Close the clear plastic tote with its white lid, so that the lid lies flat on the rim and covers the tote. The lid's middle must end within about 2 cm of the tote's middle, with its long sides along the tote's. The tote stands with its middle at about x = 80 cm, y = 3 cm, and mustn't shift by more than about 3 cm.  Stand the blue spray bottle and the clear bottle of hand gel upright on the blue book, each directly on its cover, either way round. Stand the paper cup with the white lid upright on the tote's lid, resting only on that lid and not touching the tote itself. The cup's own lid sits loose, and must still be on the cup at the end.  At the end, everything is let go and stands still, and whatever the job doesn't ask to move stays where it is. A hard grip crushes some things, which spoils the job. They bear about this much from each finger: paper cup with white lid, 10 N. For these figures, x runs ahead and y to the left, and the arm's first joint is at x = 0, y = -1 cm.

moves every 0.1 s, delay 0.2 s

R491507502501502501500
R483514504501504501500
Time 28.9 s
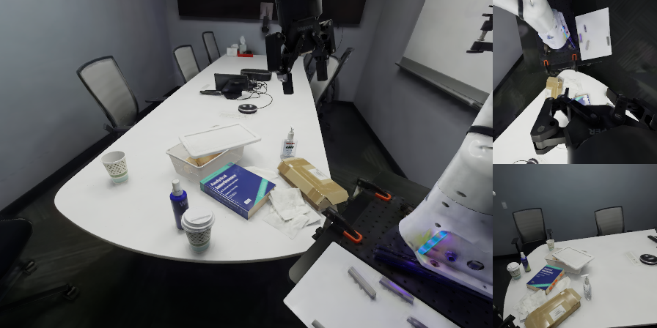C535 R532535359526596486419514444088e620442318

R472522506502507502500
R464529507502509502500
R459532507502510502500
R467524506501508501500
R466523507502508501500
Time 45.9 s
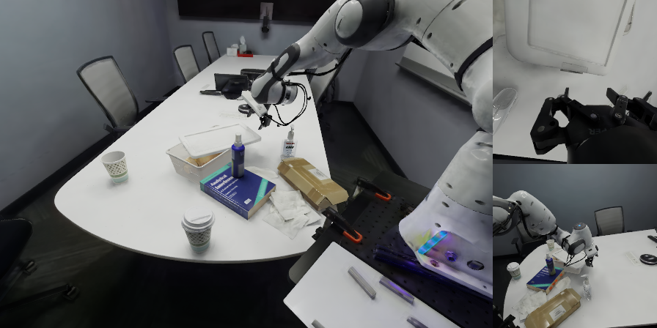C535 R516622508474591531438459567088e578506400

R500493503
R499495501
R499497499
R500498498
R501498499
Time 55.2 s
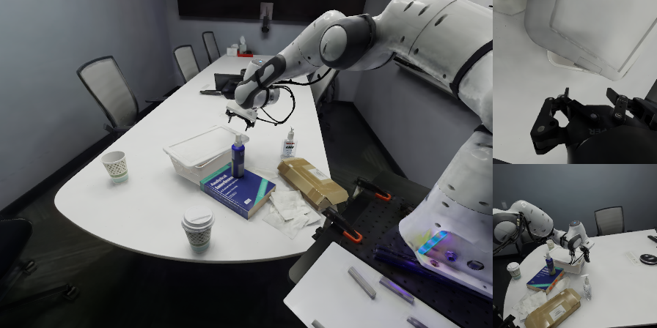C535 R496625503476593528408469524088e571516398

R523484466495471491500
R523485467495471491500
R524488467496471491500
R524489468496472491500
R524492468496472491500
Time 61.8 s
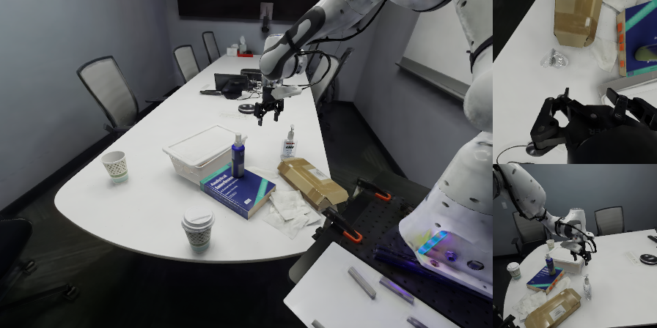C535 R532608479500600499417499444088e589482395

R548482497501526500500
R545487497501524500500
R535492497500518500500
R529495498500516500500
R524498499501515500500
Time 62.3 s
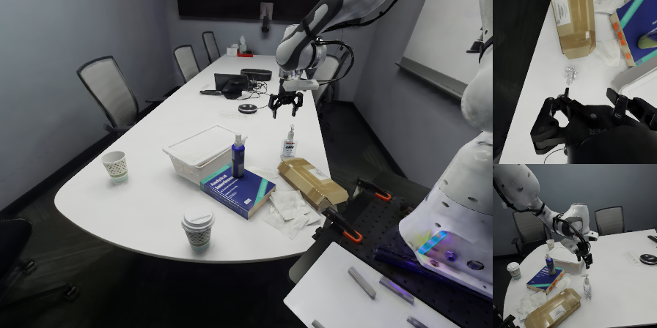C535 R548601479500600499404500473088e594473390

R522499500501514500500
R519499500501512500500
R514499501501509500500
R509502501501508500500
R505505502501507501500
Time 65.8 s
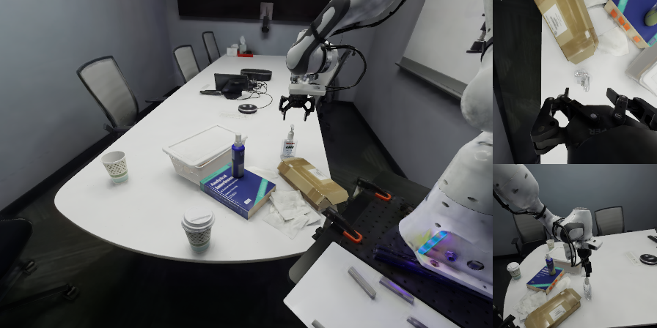C535 R559605479500600500400500503088e596471390

R499527500500494500474
R499538502501492500484
R498542505502492500493
R498542508502493500500
R498534510503495500500
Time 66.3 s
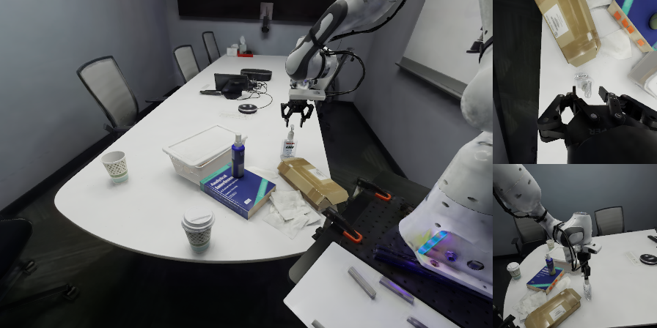C535 R559611477500600498400500500058e596474392

R498526511503496500500
R498518511503496500500
R498512511503496500500
R498507511504497500460
R499504510504497500460
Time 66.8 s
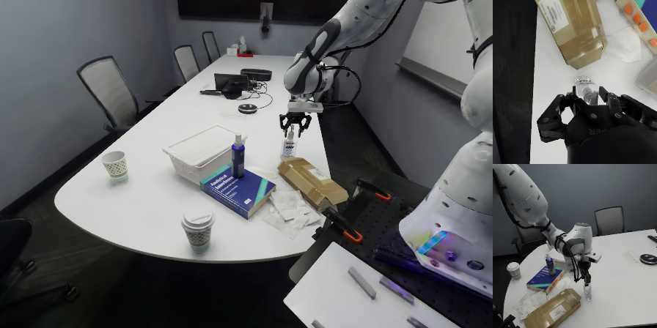C535 R559622476500600497400500497058e594481396

R499502509503497500460
R499502509503497500460
R499502508503497500464
R499502508503497500473
R499502507503497500476
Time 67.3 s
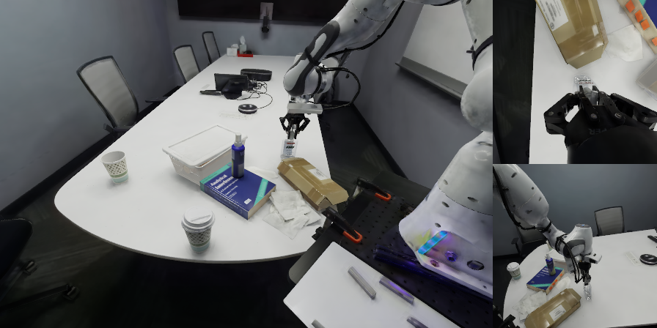C535 R559623477500600497400499497026e594482397

R500502505502498500476
R500502503501499500476
R500502501
hold
hold
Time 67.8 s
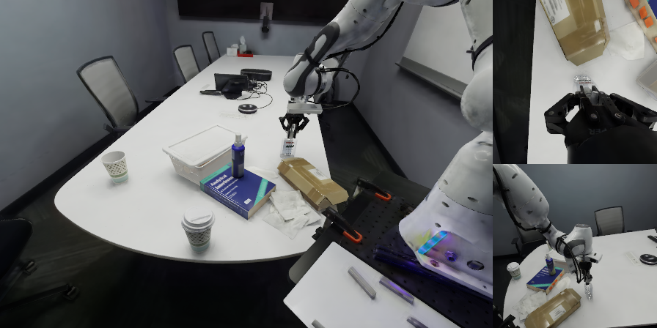C535 R559623479500600500400500494025e594481396

hold
R501492500
R501482500
R501462499
R501443499
R497431490499498499490
R494427479498496499490
R487440463497492500490
R482455450496488500490
R481468445496487499490
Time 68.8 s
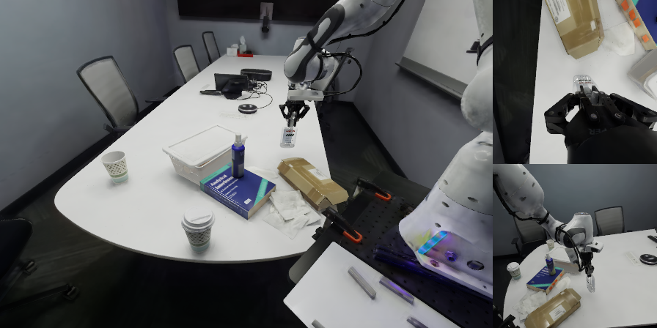C535 R557608482500600503400500491025e595475392

R481477442497486499490
R481480442497485499490
R481481443498484499490
R487482454499487499490
R487482455500487499490
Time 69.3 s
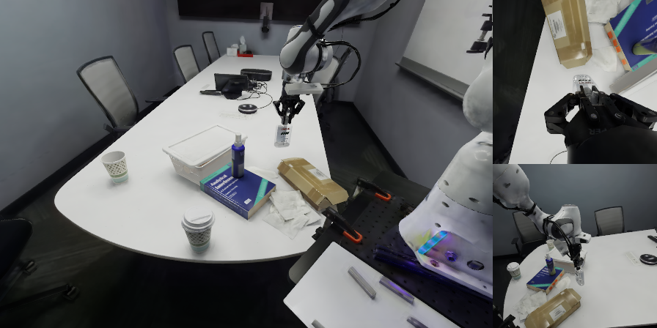C535 R547601467499600500403500474025e594466384

R485483454500486500490
R482484450500484500490
R487485457500487500490
R487486456501487499490
R486487455501486499490
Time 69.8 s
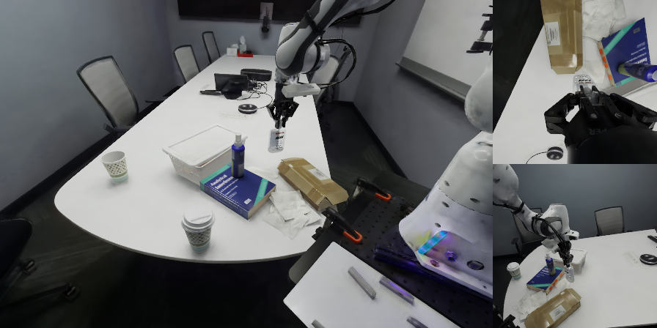C535 R539599454499600499410499457025e593462379

R483489451501485499490
R487489459500488500490
R487490458500487500490
R487491458500486500490
R485493454501484499490
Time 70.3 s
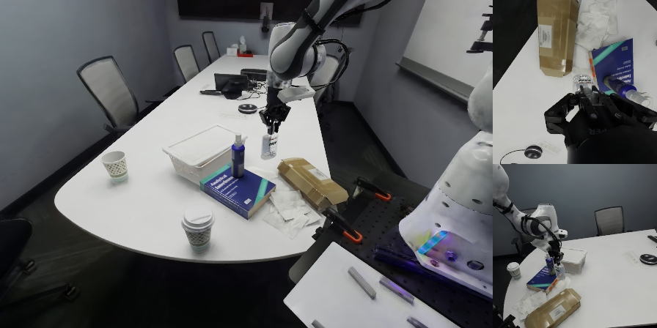C535 R530599441499600499418499443025e591459374

R489493461501487499490
R488494459501487499490
R487495459501486499490
R485497456501485499490
R489496462501488499490
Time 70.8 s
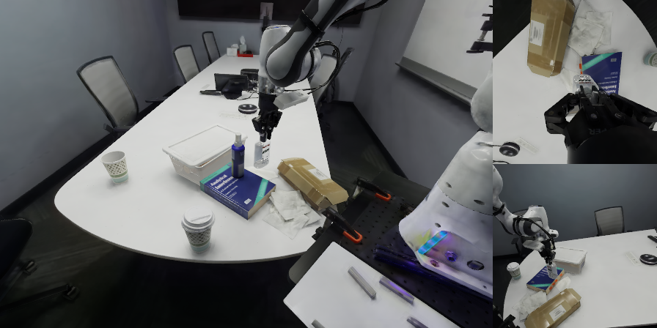C535 R522600428499600499429499429025e589458371

R488497461501487500490
R488498461501486500490
R486499458501485499490
R489498464500488499490
R490503468500489499490
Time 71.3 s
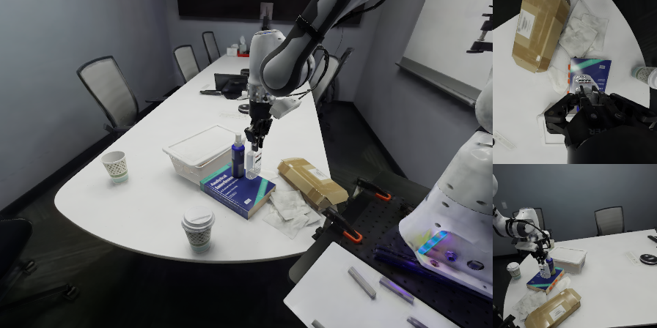C535 R514602415499600500443499418025e586457369

R492506473500490500490
R494510477501491500490
R495510479500493500490
R498506484500495499490
R501506490
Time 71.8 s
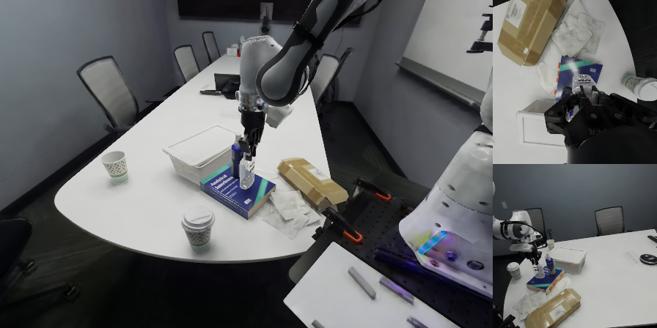C535 R508605405499600500455500411025e582458368

R503505495
R503506497
R503506498
R503506499
R502506499
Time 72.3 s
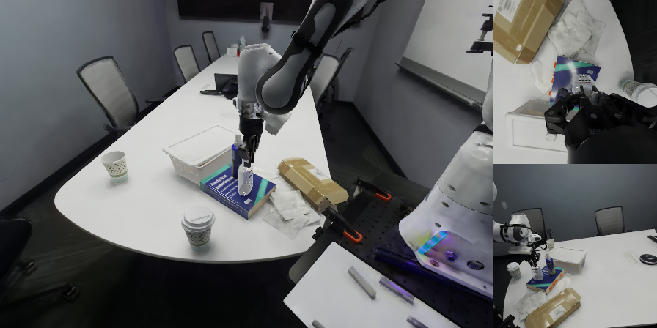C535 R508609402500600499459499409025e580460369

R501505499
R501502499
hold
R501499499
R501498499
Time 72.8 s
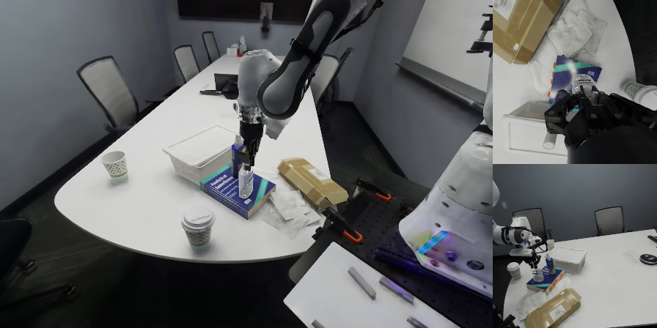C535 R508612402500600499459499409025e579462371

R501498499
R501498499
R502498499
R502498499
R502498499
